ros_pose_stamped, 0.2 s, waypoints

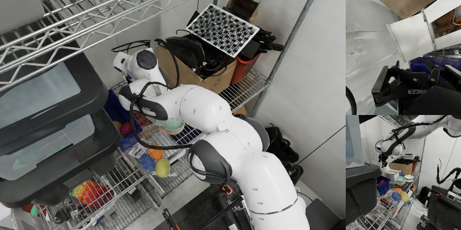R 909 -6 229, 58 5 -81, -80 18 -57, 88. Camera 181 236 1098, 44 -30 -85, -56 -83 1
pose: {position: {x: 0.9090, y: -0.0060, z: 0.2287}, orientation: {x: -0.616, y: 0.725, z: -0.180, w: 0.249}}
gripper: {position: 0.0885}

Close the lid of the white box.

pose: {position: {x: 0.9146, y: -0.0032, z: 0.2226}, orientation: {x: -0.617, y: 0.726, z: -0.181, w: 0.242}}
gripper: {position: 0.0879}
